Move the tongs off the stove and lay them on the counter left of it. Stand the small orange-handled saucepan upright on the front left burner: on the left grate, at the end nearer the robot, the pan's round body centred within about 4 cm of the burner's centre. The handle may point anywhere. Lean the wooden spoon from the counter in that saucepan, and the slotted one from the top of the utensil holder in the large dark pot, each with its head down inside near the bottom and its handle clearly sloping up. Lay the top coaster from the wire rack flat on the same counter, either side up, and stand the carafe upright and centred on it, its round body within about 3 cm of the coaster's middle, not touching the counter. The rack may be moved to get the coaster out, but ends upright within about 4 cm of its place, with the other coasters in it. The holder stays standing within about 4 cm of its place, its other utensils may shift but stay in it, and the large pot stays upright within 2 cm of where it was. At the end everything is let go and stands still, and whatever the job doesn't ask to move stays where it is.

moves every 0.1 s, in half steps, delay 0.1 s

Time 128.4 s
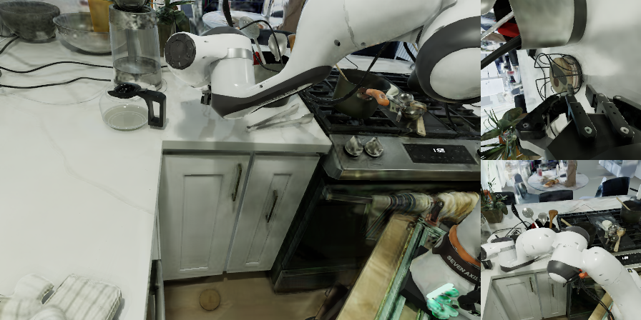C539 R494596456520555581491583445027e580516351

R482486504513498504500
R482486501513498504500
R484488501513498504500
R486494500510498504500
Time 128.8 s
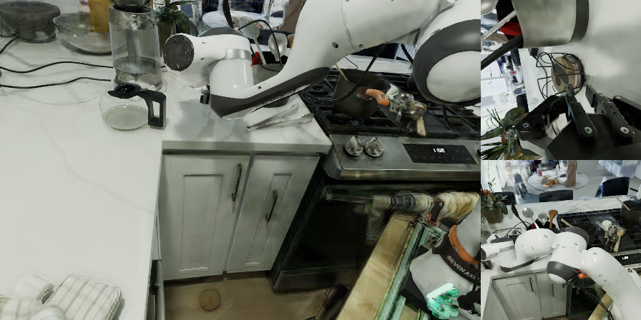C539 R493595457520553582490585448027e579516350

R489498500506498503500
R493500501
R497500503
R499500504
